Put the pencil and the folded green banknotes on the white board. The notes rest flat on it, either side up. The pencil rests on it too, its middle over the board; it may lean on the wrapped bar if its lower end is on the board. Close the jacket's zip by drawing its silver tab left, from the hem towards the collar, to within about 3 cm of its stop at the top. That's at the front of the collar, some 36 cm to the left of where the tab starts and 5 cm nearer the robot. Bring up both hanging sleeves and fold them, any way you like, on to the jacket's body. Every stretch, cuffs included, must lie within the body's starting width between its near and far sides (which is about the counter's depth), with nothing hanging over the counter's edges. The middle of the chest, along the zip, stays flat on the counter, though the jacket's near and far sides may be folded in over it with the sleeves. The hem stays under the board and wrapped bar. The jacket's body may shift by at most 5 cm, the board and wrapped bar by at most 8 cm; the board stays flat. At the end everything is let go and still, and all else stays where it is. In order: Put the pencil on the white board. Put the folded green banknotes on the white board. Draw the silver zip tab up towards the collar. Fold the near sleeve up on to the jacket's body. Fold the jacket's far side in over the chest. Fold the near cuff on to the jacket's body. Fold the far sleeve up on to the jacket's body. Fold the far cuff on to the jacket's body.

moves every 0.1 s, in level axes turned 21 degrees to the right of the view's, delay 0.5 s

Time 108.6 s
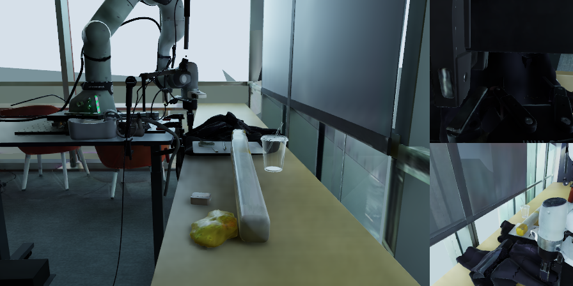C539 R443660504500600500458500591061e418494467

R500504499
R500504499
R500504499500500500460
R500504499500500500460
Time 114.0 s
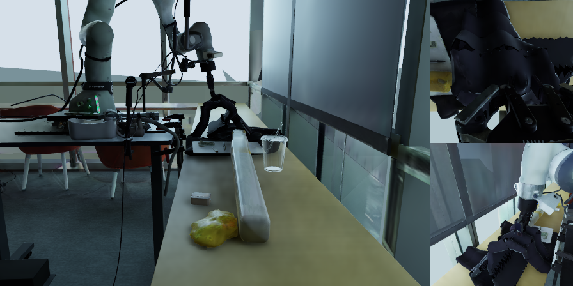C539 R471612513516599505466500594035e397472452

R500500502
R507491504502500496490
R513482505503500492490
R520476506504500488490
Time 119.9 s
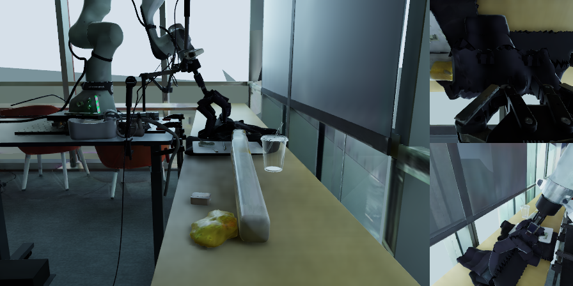C539 R462609509540591514465501594035e387468450

R494511499
R494511499
R496508500
R499506501
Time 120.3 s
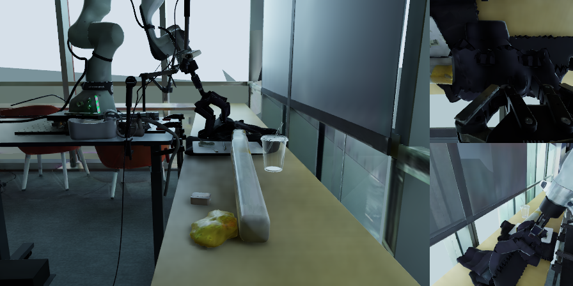C539 R459611508540591514465501594035e386468451

R500505501
R501504501
R502503501
R502503501
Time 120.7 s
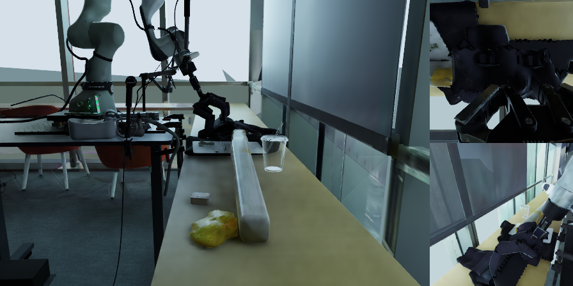C539 R457613508540591514465501594035e385469454

R502503502
R502502502
R502501502
R502499502
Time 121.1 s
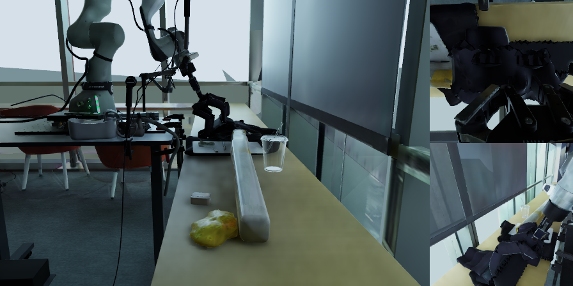C539 R457613507540591514465501594035e385470455

R501499502
R500499501
R500499501
hold
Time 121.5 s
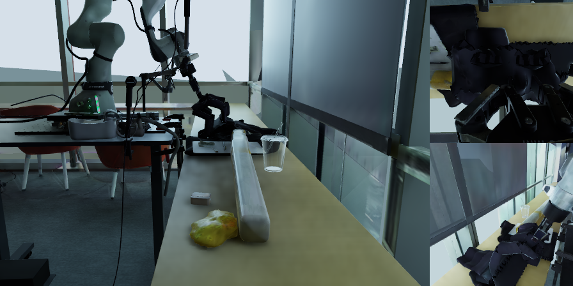C539 R457614507539591514465500594035e384470457

hold
hold
hold
R506504503
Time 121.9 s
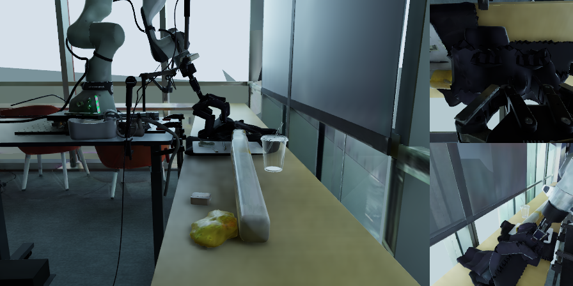C539 R457614508540591514465500594035e384471458

R513508505
R518513507
R521517508
R517521506500500499490
R511524504
R506526503500500497490
R502526503499500496490e467547562
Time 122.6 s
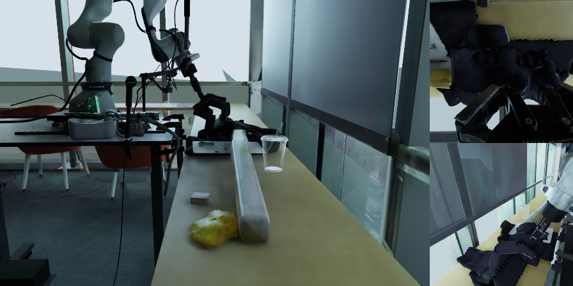C539 R459615508540591515465500594035e385472461

R502521503499500496490
R502518502499500496490
R503514500
R503511499e495517515
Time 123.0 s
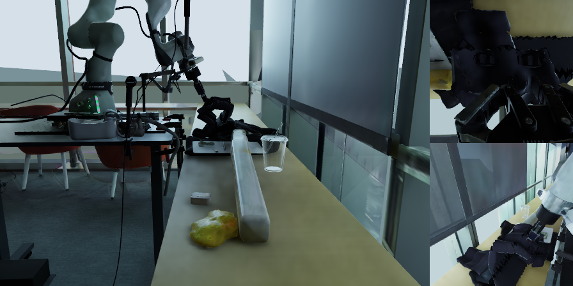C539 R463620509539590516466498594035e383479471

R503508499e499508507
R502508499
R500510498500500499490
R500512498
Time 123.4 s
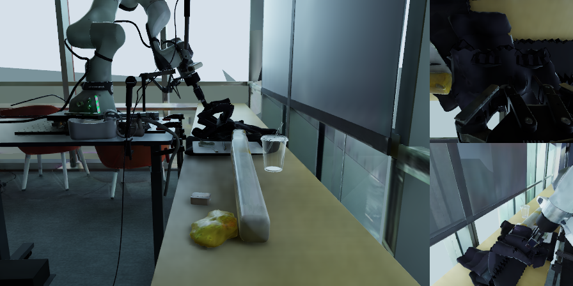C539 R462625510542590515466500594035e377488483

R500511498e502508506
R500509498e503504503
R500506498
R500504498
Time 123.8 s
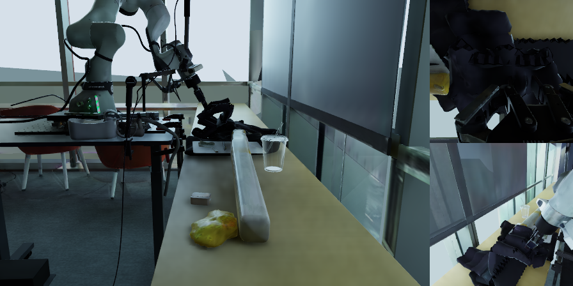C539 R463627510543589515466500594035e375492486

R500503498
R500503498
R500502498
R499501498
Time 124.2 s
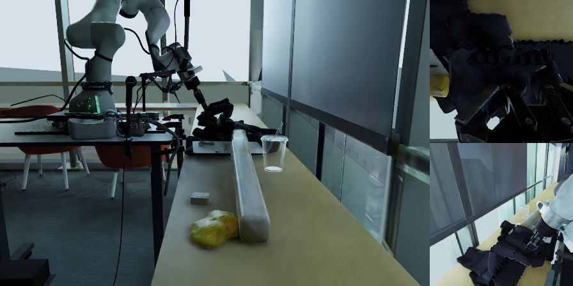C539 R463629510544588515466501594035e375494488

R499500498
R499499498
R499499498
R499499498
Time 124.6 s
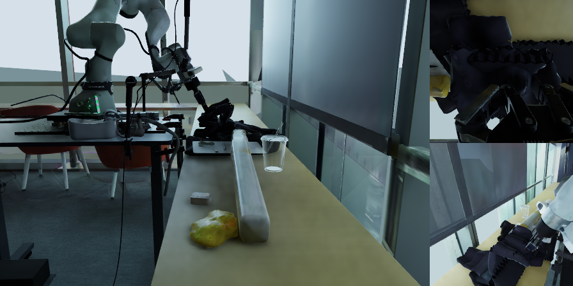C539 R463630510544588515466501594035e375494488

R499499498
R499499498
R500499498
hold
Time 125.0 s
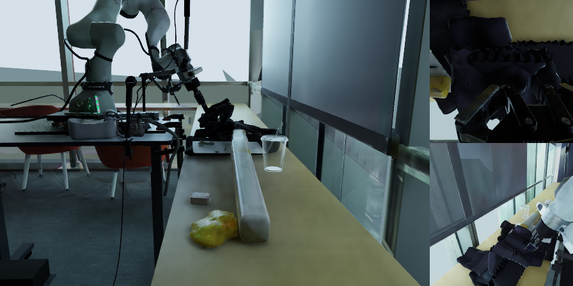C539 R463630510544588515466501594035e375494488

hold
hold
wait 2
R500500499500500500540
R500500499500500500540
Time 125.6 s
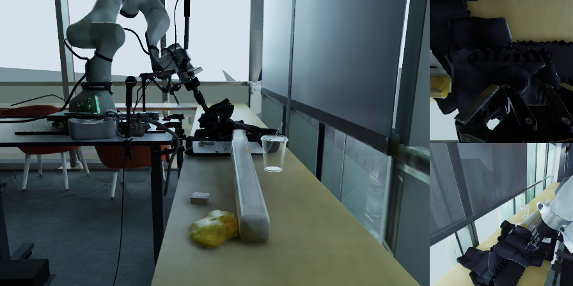C539 R463630510544589516466500594035e376494488

R495489497500500500540
R490478498501500500533
R490459504500500504524
R489452508498500508514e543420395
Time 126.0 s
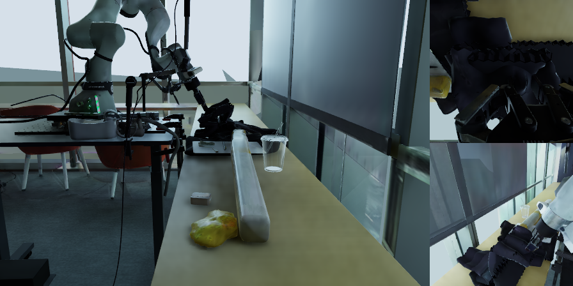C539 R463630510544589516466500594035e376494488

R494450512500501508505e547423390
R503449519502501509500e547438395
R509446523503501509500
R508456518502500508500
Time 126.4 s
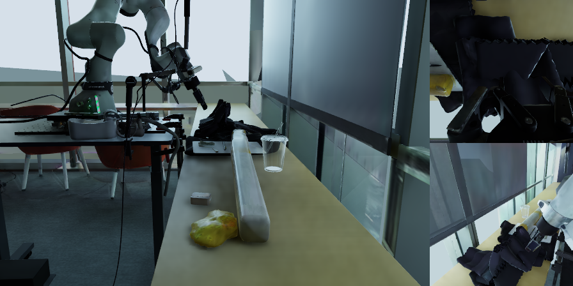C539 R463628508544589515465502594066e377491484

R512462518498500510500
R509473517497500511500
R517481523496500511500
R524488528497501509500
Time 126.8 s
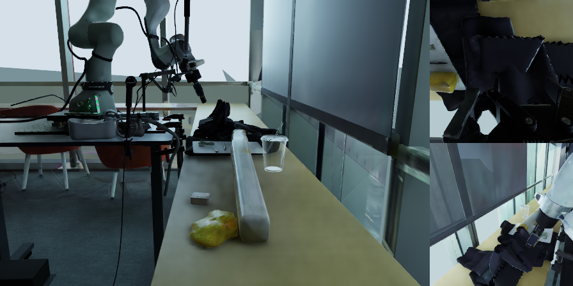C539 R463619509537592510465503594076e387475464

R531493531497501508500
R537500534497502507500
R541507536497502506500
R544512538497502506500
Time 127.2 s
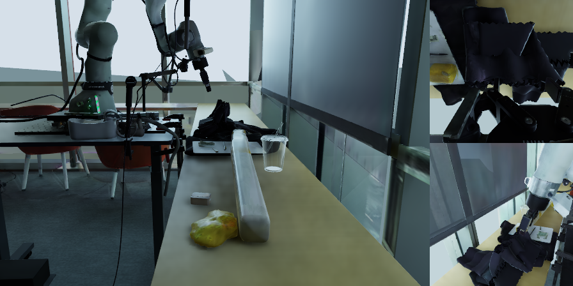C539 R468607512528595510465500594076e391468447

R534516533497502505500
R534517534498502505500
R536518536498502505500
R540517539498502505500
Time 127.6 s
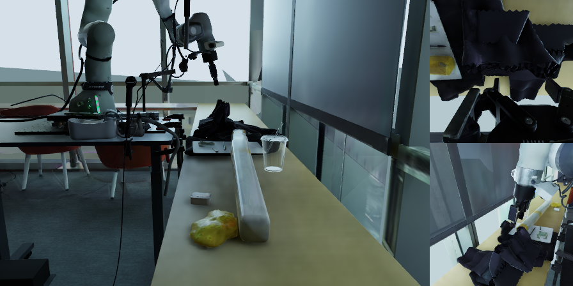C539 R476600518521597509464500593076e393469448

R532517534498503504500
R532524535499503503500
R531531536499503502500
R534536538499502502500
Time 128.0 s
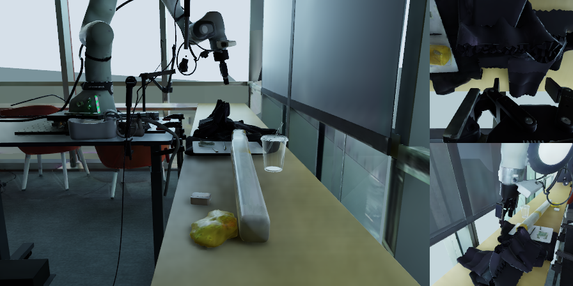C539 R488599524517598507463500593076e401474455

R527534532
R528537533
R529539534500503501500
R532541537
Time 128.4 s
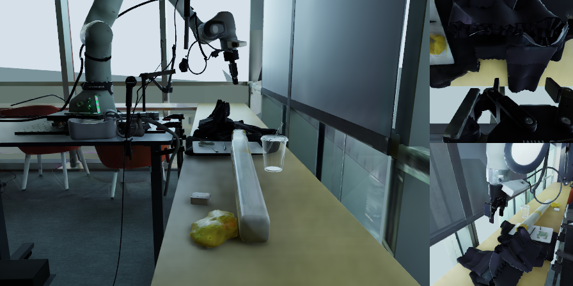C539 R498600530515599506464500593076e407481461

R525537533
R526540533501502501500
R527542534
R530545536501502500500
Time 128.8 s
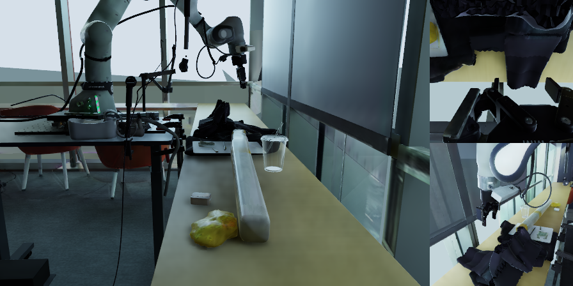C539 R506605535516599505463501593076e413488465

R523540532
R520547529
R518552527501502500500
R518556526502502499500
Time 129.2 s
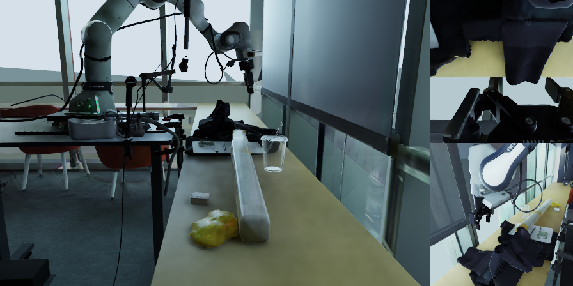C539 R514611540516599505464501593076e419497470

R514550524502502499500
R512548523502502499500
R510543523502502499500
R508540522502502499500
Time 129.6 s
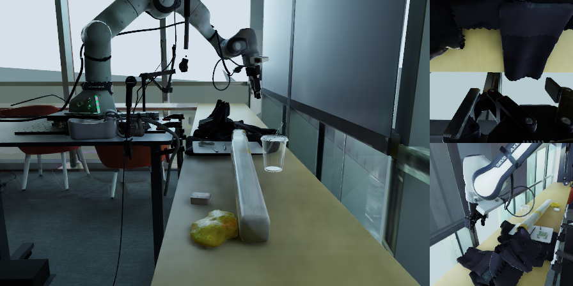C539 R522619545518598505463501593076e424508474

R505538520502502499500
R503536519502503499500
R501532518502503499500
R500530517502503500500
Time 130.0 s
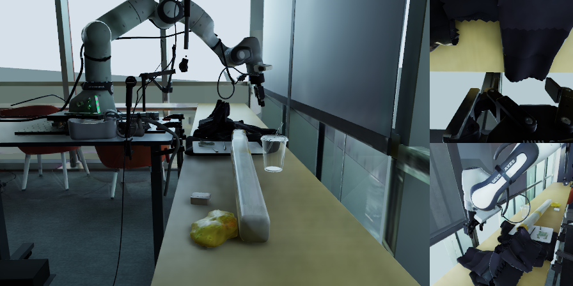C539 R528629547519598505463502593076e428520476

R500529516502503500500
R499529515502503500500
R498529515502503500500
R496527515502503500500
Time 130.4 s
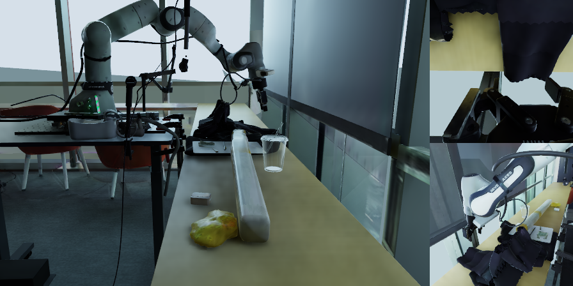C539 R530634548520598506463502593076e430526477

R494524515502503500500
R493521514502503501500
R492520514502503501500
R492519513502503501500
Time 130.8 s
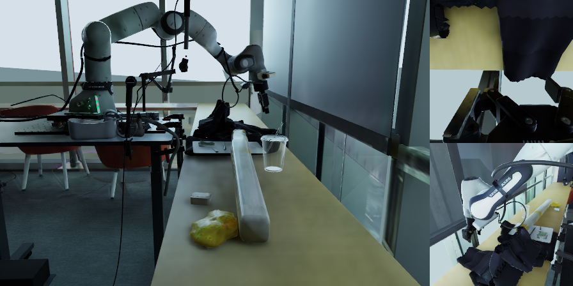C539 R532637549521598506463502593076e431531477

R492520513502503501500
R493518511501503501500
R495514507
R498508505
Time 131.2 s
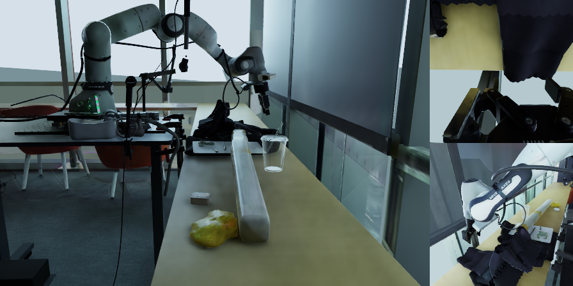C539 R533639549522597507463502593076e431533477

R499502502
R501497500
R501496498
R500497497
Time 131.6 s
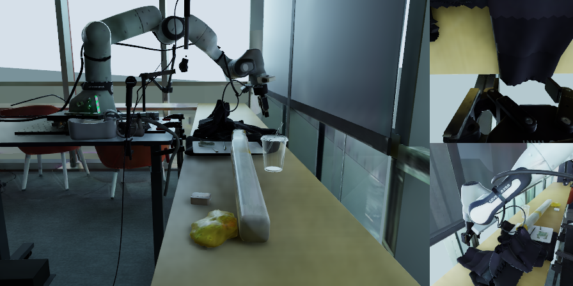C539 R531642552520598508464500593076e431536477

R499499496
R498499497
R498499498
R498499498
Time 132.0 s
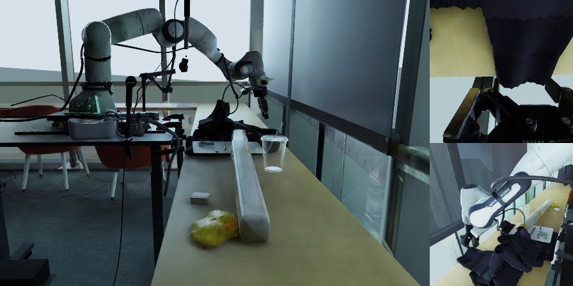C539 R531644554521597508465499594076e431539478

R498499499
R498499499
R498499499
R499499499
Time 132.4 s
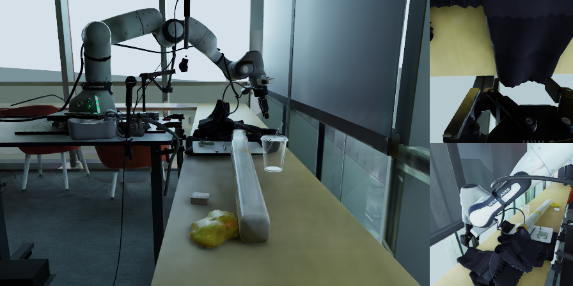C539 R531644553521597508466500594076e431539478

R499499498
R499499498
R499499499
R498499499
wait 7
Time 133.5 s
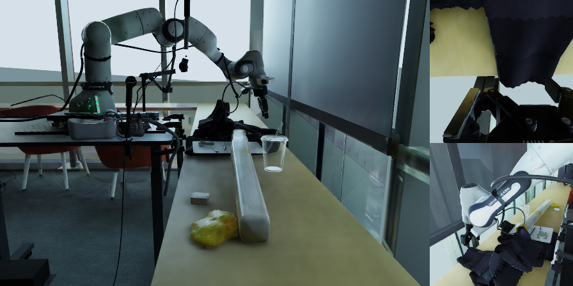C539 R531643553521598507466500594076e431538478

R506514496501500497490
R510527491502500495490
R514537487503500494493
R513532489502500495500
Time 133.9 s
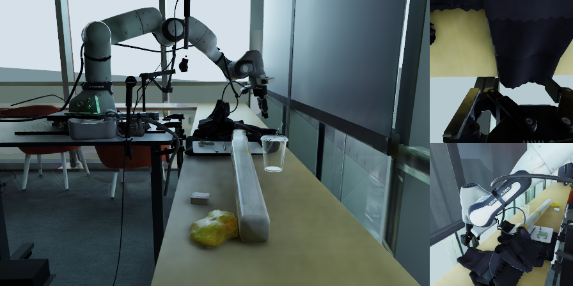C539 R531643552520598507466501594076e431538478

R512533492502499495500
R512529496502499495500
R511525499502499495500
R510524501501499496500
R510522503501499497500
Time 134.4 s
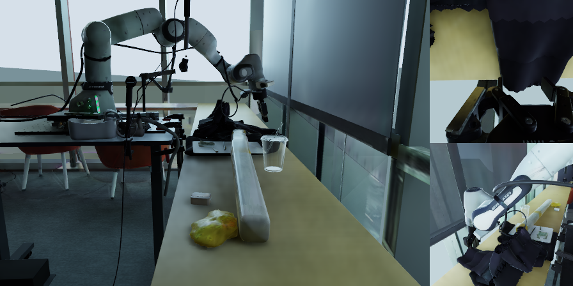C539 R531649550523597508466500594066e431539478

R511519505502499497500
R512515505502499497500
R511514505502499497500
R511513505502499497500
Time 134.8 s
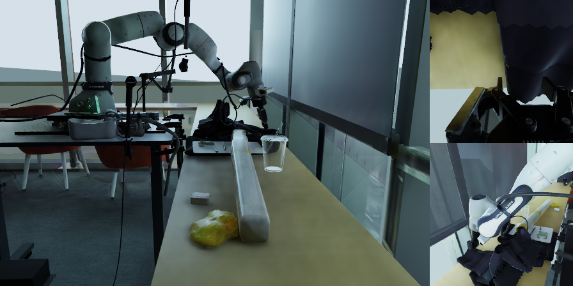C539 R532656547525597508466500594066e432543477

R510514505502499497500
R510515505502499497500
R509516505501499497500
R509513505501499497500
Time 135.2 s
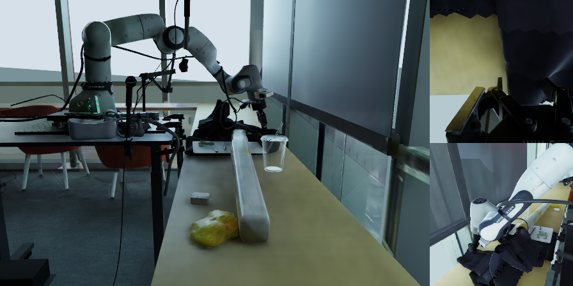C539 R532660547525597508466501594066e432547477

R509511504
R509508503
R509507502
R508506502
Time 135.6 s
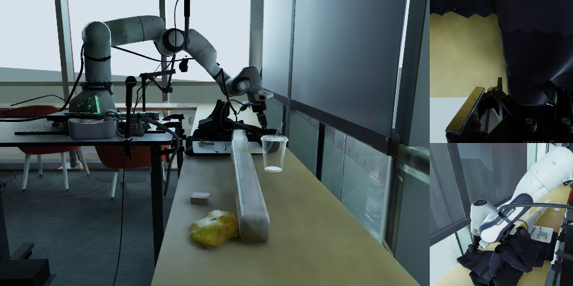C539 R533663547525596509466501594066e432550476

R508506501
R508505502
R508500504
R506497504
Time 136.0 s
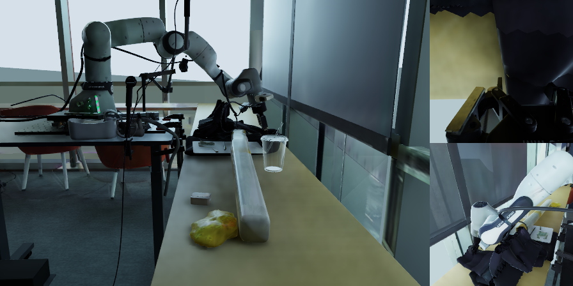C539 R533664548526596509465500594066e432552476

R503497504
R501497503
R500497502
R500497502
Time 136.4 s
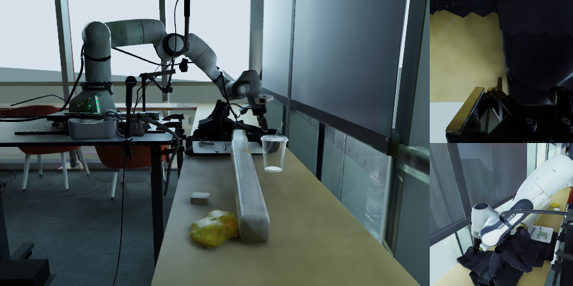C539 R534666547526596509465501594066e432554476

R499497501
R499497501
R499498501501500501460
R499498501501500501460
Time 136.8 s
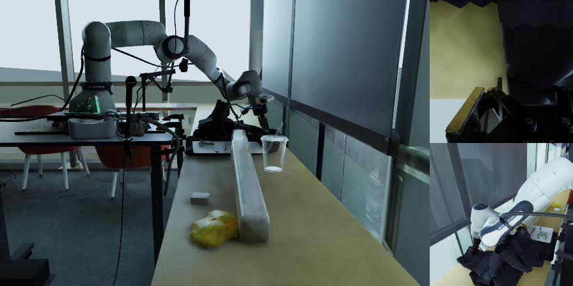C539 R535666548528596509465501594066e432557475

R499498500500500501460
R499500497500500501460
R499501496499500501460
R499502496499500501464
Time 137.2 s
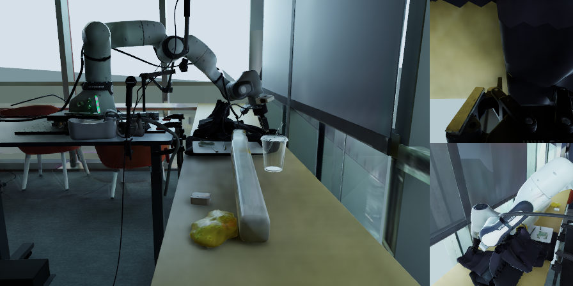C539 R535666548528596509465501594065e432557475

R498502496499500501466
R498502496499500501467
R498502496499500501468
R498502496499500501468
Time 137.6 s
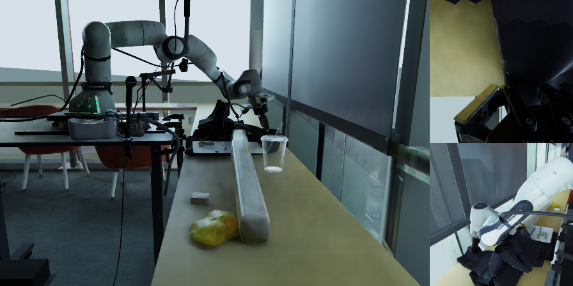C539 R535665549528595510465500594034e432557475

R498502496
R498502496
R498502496
R498502496
R498502496
R498502496
R498502496
R498502496
R498502496
R498502496
R498502496
R498502496
R500491497
R501479499
R501467499
R500456499
R494448497
R487445495
R477443491
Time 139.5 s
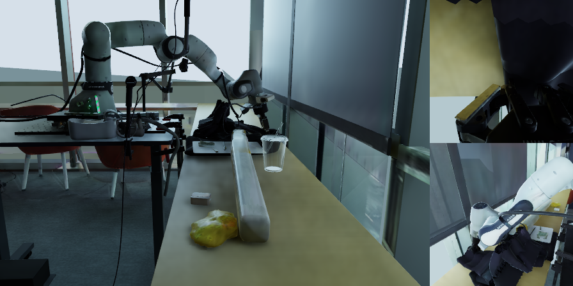C539 R535665549528596510465500594032e432556475

R469443488
R461443485
R455444483
R449446481
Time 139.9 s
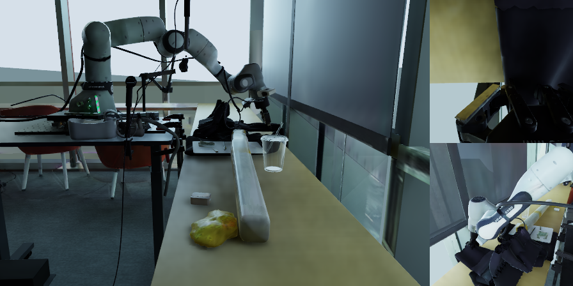C539 R537656549528595510465500594032e432548476

R446448479500500501490
R446454479
R450460480
R457466483
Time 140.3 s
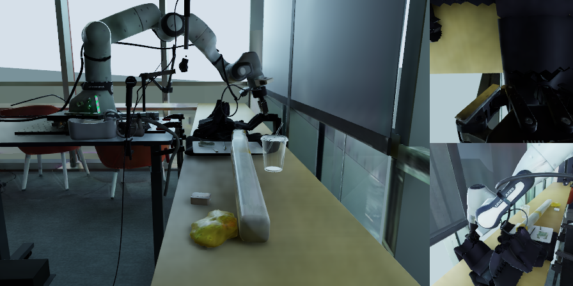C539 R532642548527596510465500594032e430530476

R469475487
R472480488500501499490
R476484489
R478486490
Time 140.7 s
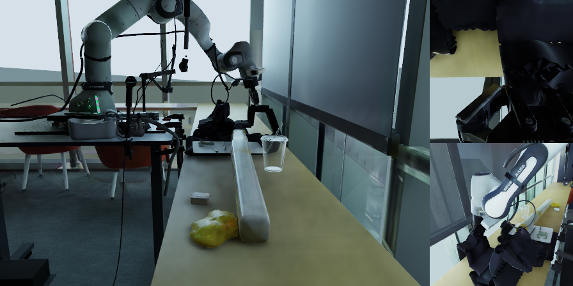C539 R520631544524597509465500594031e424511475

R480486491
R482486491501501500490
R484486492
R485487492
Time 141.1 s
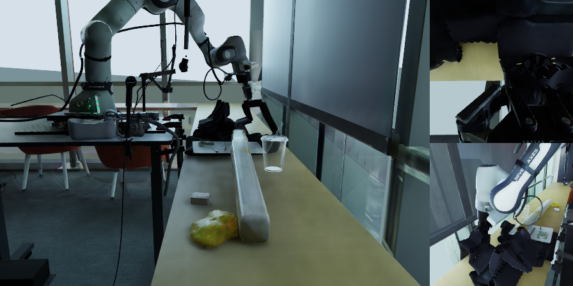C539 R512625541524597509464500593031e419501473

R485487492
R487489493
R490490494
R493490495
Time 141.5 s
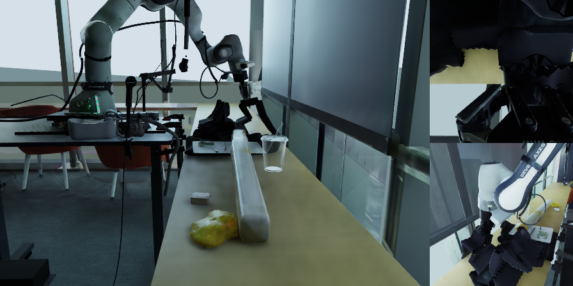C539 R508623539524597508464501593031e417497472

R496490496
R498490497
R500493498
R501496498
